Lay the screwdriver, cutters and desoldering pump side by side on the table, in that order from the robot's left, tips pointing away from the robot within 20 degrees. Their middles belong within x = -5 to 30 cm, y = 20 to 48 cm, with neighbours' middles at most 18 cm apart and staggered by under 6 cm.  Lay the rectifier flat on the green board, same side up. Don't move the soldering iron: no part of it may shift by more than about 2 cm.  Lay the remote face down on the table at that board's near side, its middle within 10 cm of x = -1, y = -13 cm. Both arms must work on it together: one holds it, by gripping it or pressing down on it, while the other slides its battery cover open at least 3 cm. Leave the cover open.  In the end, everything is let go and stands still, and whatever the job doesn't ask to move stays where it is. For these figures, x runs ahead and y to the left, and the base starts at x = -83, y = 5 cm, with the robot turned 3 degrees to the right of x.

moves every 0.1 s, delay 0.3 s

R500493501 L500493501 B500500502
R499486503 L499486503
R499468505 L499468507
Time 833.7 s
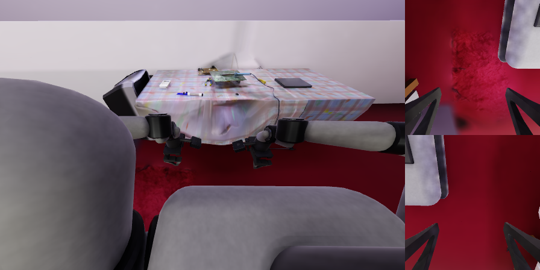C546 R556615321498600501496499600089e615528268 L471612323501600501499501400089e415526269

R499454508e495466491 L498454509e505467490
R500447510e493461489 L497447510e507462488
R501447511 L497447511
R501461508 L497461509
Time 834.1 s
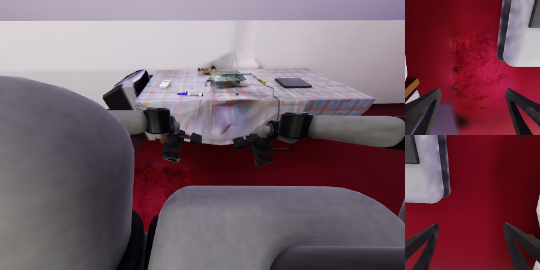C546 R556608321497600499496501600089e614524267 L472605323501600500499500400089e415523268

R500473506 L497474506
R500489501e496488496 L498488502
R499496500e496491497 L498495501e504492497
R500497502 L498497502e503493498
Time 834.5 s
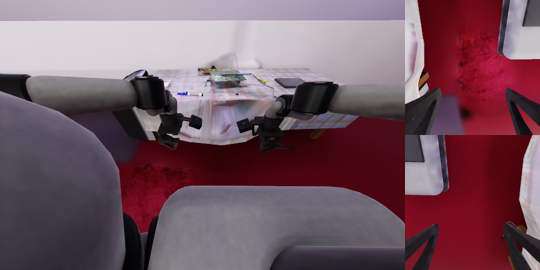C546 R557590324498600501497499600089e613513263 L472588327501600502498502400089e417512264

R496498502 L498497503
R496498502 L501497503
R496499501 L501498503
R498499501 L500499502
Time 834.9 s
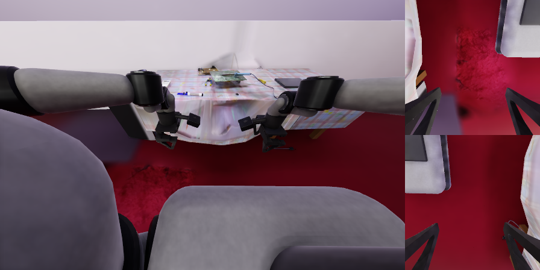C546 R558589324498600500497500600089e612511262 L470587326500600500500500400089e418510263

hold
hold
R500493500e500493500 L500493500e500493500
R499486500e500486500 L500486500e500486500
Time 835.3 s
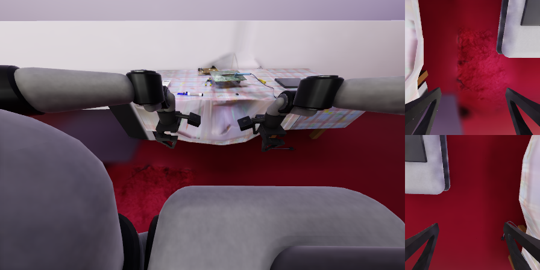C546 R557589324498600501497499600089e612510262 L471586327501600501500501400089e418510263

R500481500e501481501 L499481501e499481501
R500482499e502479504 L499481500e498479504
R500480498e503477505 L499481498e497476505
R501478499e503476505 L499478499e497475504
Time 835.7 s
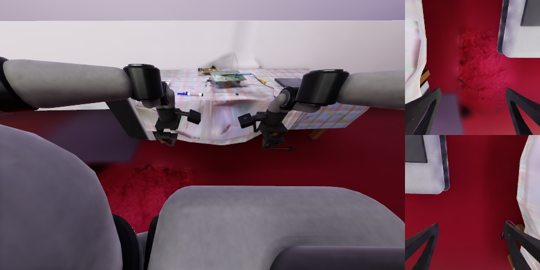C546 R556585325498600502497498600089e611508261 L471583327501600503500503400089e419507262

R500479499e503476505 L499478500e497476505
R501480498e503475505 L499480498e496475506
R501479499e503475505 L499478499e497474504
R500478500e502476504 L499476499e498475503
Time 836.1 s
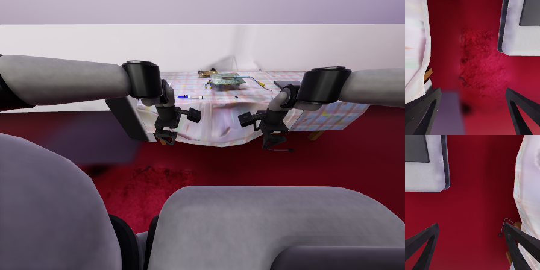C545 R556582326498600501497498600089e610505263 L471580330501600503499503400089e418504264

R500478500e502477504 L499478500e498476503
R500479499e503476505 L498480498e497476504
R501478499e503476504 L498478499e497475503
R500478500e503476504 L499478499e497476504
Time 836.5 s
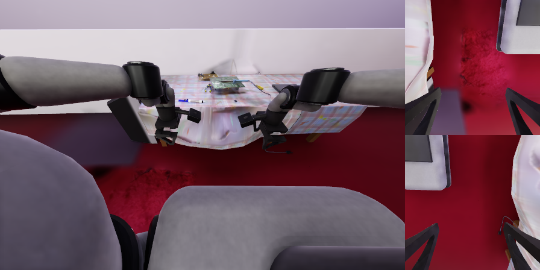C546 R559585327498600501497499600089e613508263 L474582330501600503499503400089e421507265

R501479498e503475505 L499480498e497475505
R501478499e503475504 L498478499e497475504
R501478500e503476504 L498478500e497475504
R501480498e503475505 L499480497e496475505
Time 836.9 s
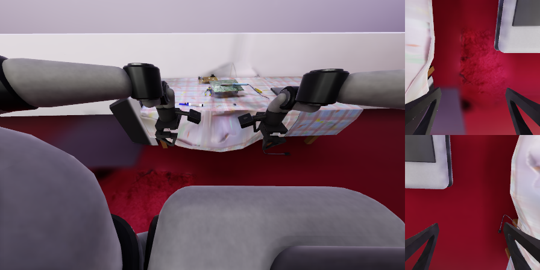C546 R553586326498600501496499600089e608509263 L468584329501600502499502400089e415508264

R502479499e503475504 L499478499e497474504
R501477500e502475503 L498477500e498475503
R500478500e503477504 L498478500e497476503
R500479498e503476505 L498479499e497476504
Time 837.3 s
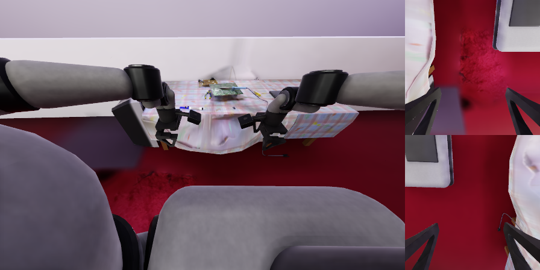C546 R557586323497600501497499600089e612509260 L472584326501600501499501400089e419508262

R501479499e503476504 L498477500e497475503
R501478500e503476504 L498477500e497475504
R501479498e503475505 L499480498e497475505
R501478499e503475504 L499478499e497475504
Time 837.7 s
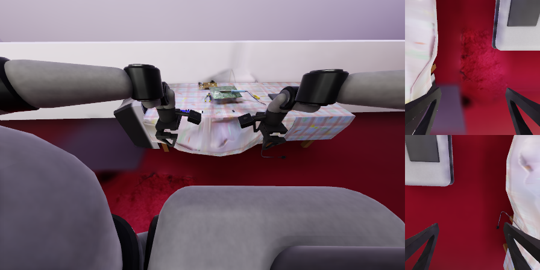C546 R556585325498600501497498600089e611508261 L471582327501600502499502400089e419507262

R501478499e503476504 L499478500e497475504
R501486498e503481505 L498486498e496481505
R501492499e503488504 L498491499e497488504
R501497499e503494504 L498497500e497494504
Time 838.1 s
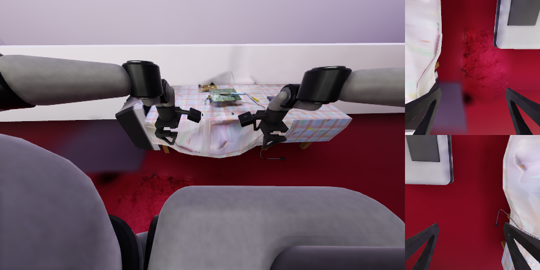C546 R556586321498600502497498600089e610510257 L471584323501600503499503400089e418509258

Re503497504 Le497496504
Re503497504 Le497497504
Re503497504 Le497497504
Re503497504 Le497497504
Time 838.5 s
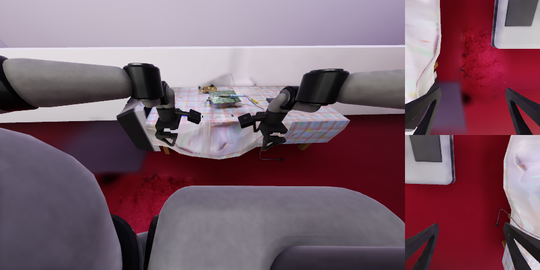C546 R556584325497600501497499600089e610507262 L471582328501600502499502400089e418506263

Re503497504 Le497496504
Re503497504 Le497496504
Re502497504 Le497496504
Re502497504 Le497496504
Re502496504 Le497496504
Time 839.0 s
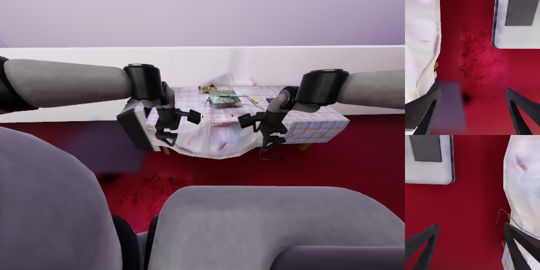C546 R556585325498600501497499600089e611507262 L471582328501600502499502400089e418507263

Re502496504 Le497496504
Re502496504 Le497496504
Re503497504 Le497496504
B505500500
B510499500
B515499500
B518498500
B519498500
B519497500
B519497500
B519497500
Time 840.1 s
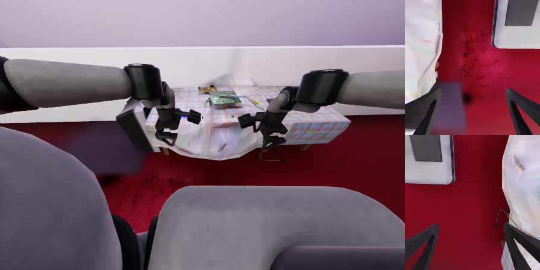C546 R559586324498600501497499600089e613509260 L473584327501600501499501400089e420508263

B520497500
B520498500
B520498500
B519498500
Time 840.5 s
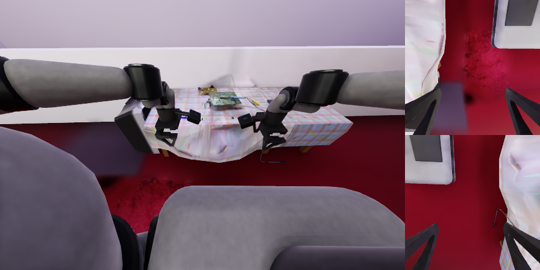C546 R554585326498600501496499600089e609507263 L469582328501600501500501400089e417507263

B519497500
B519497500
B519497500
B519497500
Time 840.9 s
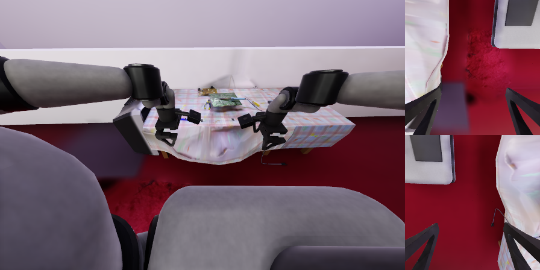C546 R555585327498600501497499600089e609508264 L470583330501600501499501400089e417507265

B519497500
B519497500
B519497500
B519497500
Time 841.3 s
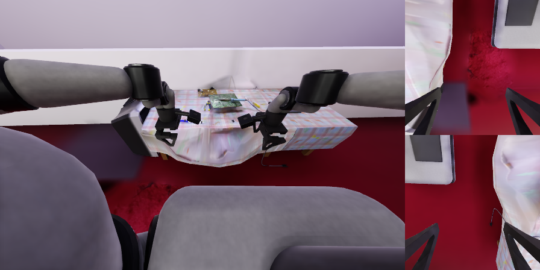C546 R552583327498600501496499600089e607505264 L467580329501600501500501400089e415504264

B519498500
B519498500
B520498500
B520497500
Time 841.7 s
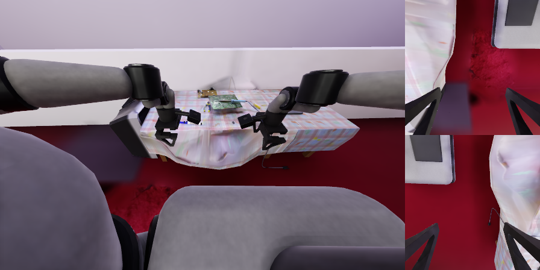C546 R559586326498600501497499600089e613508263 L474583329501600501499501400089e421508264

B520497500
B519497500
B519497500
B519497500
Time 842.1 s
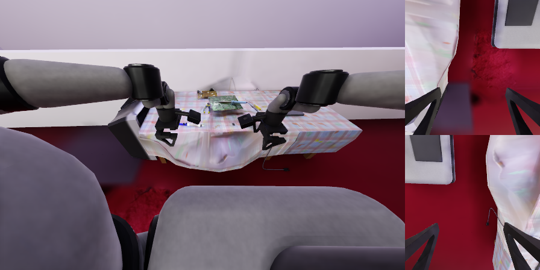C545 R559585330498600501496499600089e613508267 L473583332501600501500501400089e421507267

B519497500
B519497500
B519498500
B519498500
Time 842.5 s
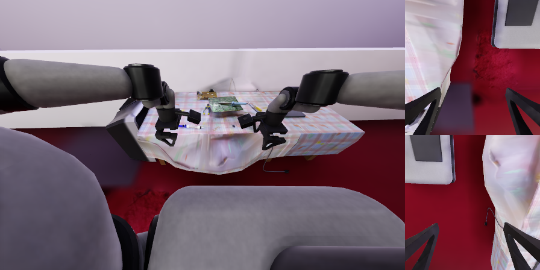C546 R558586325498600501496499600089e613509262 L473583327501600501499501400089e421508262

B519498500
B519497500
B519497500
B519497500
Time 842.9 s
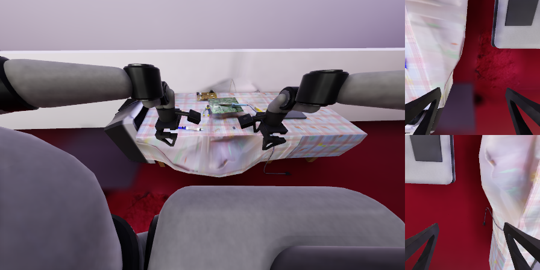C547 R559588322498600501497499600089e613511259 L473586326501600501499501400089e420510261

B519497500
B519497500
B520497500
B520497500
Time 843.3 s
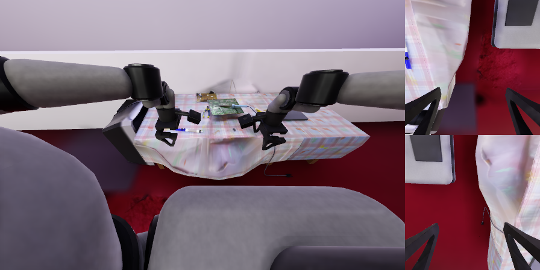C546 R556586324498600501497499600089e611508261 L471583327501600501499501400089e418507263

B520497500
B519498500
B519498500
B519498500
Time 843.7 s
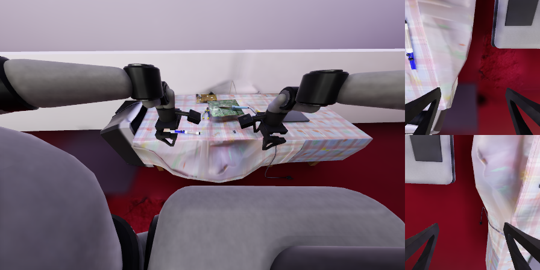C546 R557586326498600501497499600089e612509263 L472583329501600501499501400089e419508265

B519497500
B519497500
B519497500
B519497500
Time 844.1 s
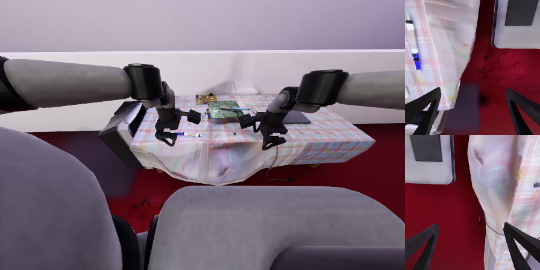C546 R555588324498600501497499600089e610511261 L470585328501600501499501400089e417510263

B519497500
B519497500
B519497500
B519498500
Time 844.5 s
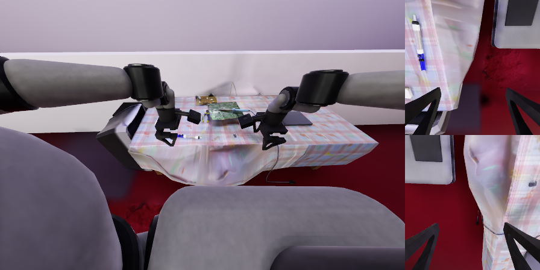C546 R557585325498600501496499600089e612508263 L472583328501600501499501400089e419507263

B519498500
B519498500
B519497500
B520497500
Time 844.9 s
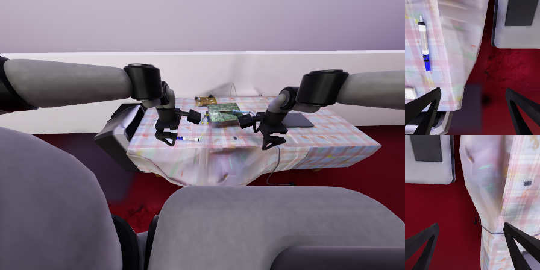C546 R556587328498600501495499600089e612510265 L471585330501600501500501400089e419509264

B520497500
B520497500
B519497500
B519497500
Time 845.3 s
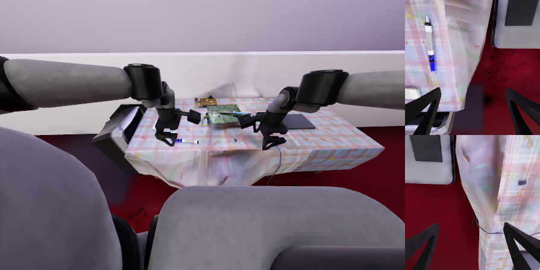C546 R557589330498600501496499600089e611512268 L471587333501600501499501400089e419511268

B519497500
B519498500
B519498500
B519498500
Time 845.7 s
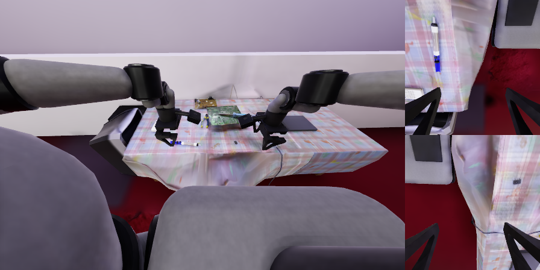C546 R558588323498600501498499600089e612510260 L473585327501600501498501400089e419510263

B519497500
B519497500
B519497500
B519497500
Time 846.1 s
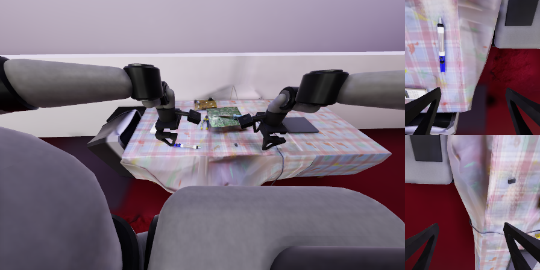C546 R558588327498600501495499600089e613511264 L473586328501600501501501400089e421510263

B519497500
B519497500
B520497500
B520497500
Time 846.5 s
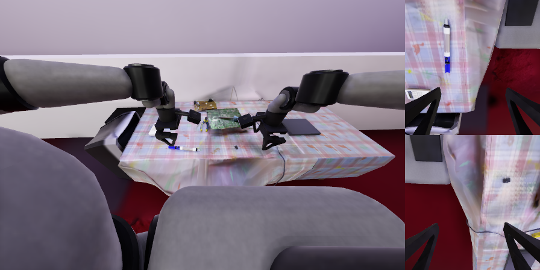C545 R557584326498600501497499600089e611507263 L472581330501600501498501400089e419506265

B520498500
B519498500
B519498500
B519497500
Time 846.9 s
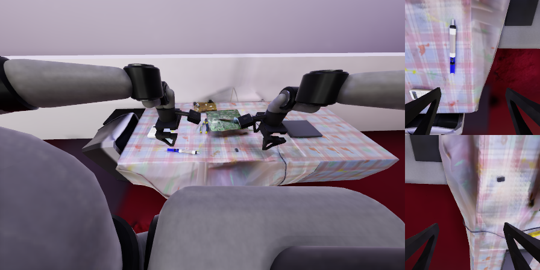C546 R557585328498600501497499600089e611508265 L472583332501600501499501400089e419507267

B519497500
B519497500
B519497500
B519497500
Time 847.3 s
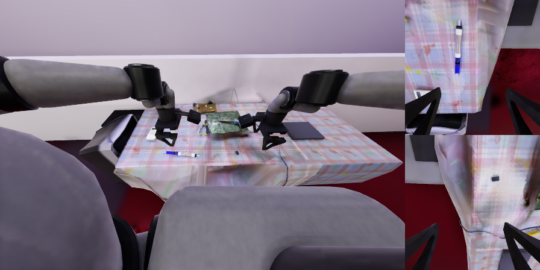C546 R556584328498600501497499600089e610506265 L470581331501600501499501400089e417505267

B519497500
B519497500
B519498500
B519498500
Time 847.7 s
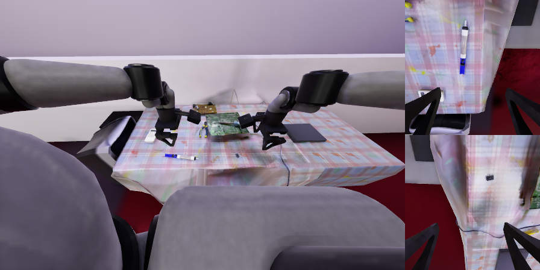C546 R557586321498600501496499600089e612508258 L472583324501600501499501400089e420507259

B519498500
B520497500
B520497500
B520497500
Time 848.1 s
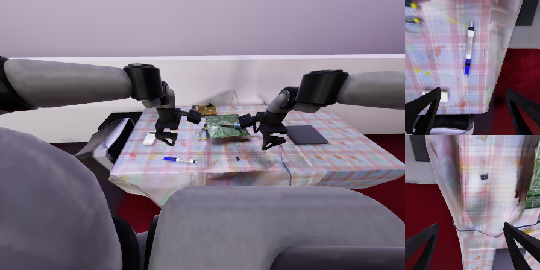C546 R556587325498600501496499600089e611509262 L471584328501600501499501400089e418509263

B519497500
B519497500
B519497500
B519497500
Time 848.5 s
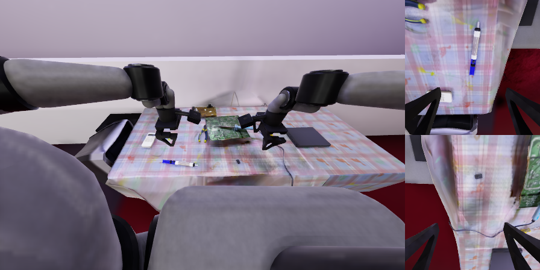C547 R559586327498600501497499600089e613509263 L474583330501600501499501400089e421508265

B519497500
B519498500
B519498500
B519498500
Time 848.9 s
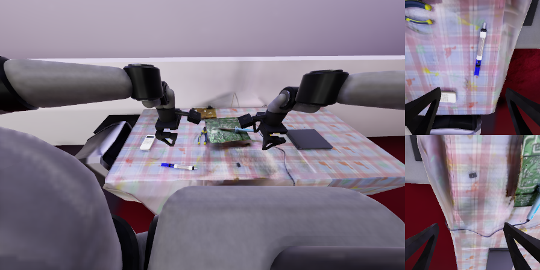C546 R554587329498600501496499600089e609509267 L468584332501600501500501400089e416509266

B519497500
B519497500
B519497500
B519497500
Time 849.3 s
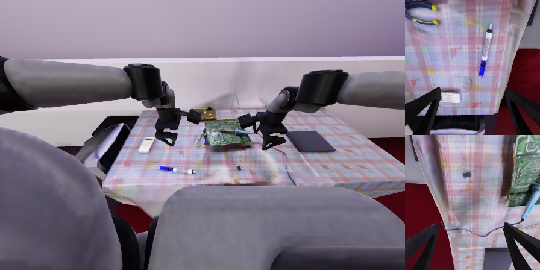C546 R557586325498600501497499600089e611508262 L471583329501600501499501400089e419507264

B519497500
B519497500
B520497500
B520498500
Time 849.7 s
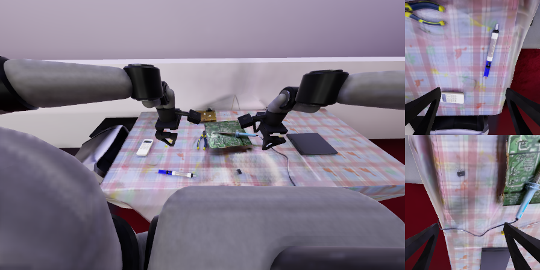C546 R557584324498600501497499600089e611507261 L472582328501600501498501400089e419506263

B520498500
B519498500
B519497500
B519497500
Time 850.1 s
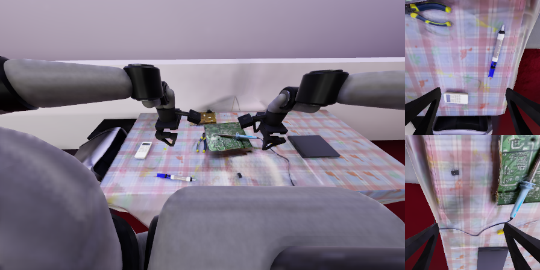C546 R557586327498600501497499600089e611509263 L472584330501600501499501400089e419508266

B519497500
B519497500
B519497500
B514498500
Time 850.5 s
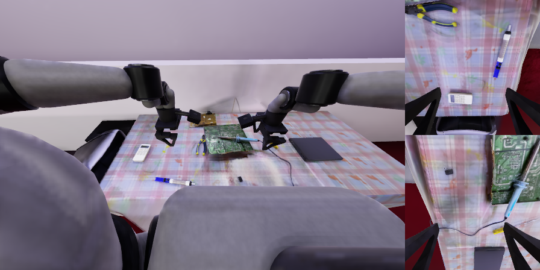C546 R556585325498600501496499600089e611508263 L471583328501600501500501400089e418507263

B509498500
hold
hold
hold
